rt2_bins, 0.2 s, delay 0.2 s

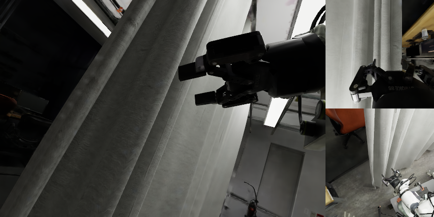R 396 246 561, 90 14 -42, -16 99 0, 88. Camera 247 456 462, 64 -74 20, -74 -54 39

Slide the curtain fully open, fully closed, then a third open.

0 141 130 128 128 128 128 0
